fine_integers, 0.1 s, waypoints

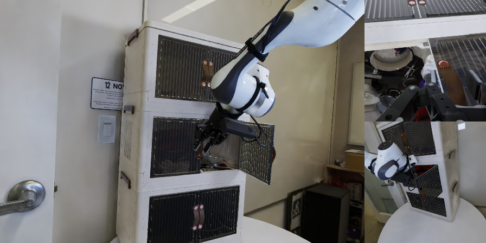R 768 51 411, 57 10 -82, 8 98 18, 44. Camera 147 571 529, 82 -57 -3, -57 -82 6
76788,5129,41135,1743,25352,1965,4357

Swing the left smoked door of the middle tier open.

76499,5212,41093,1972,25370,2055,4422
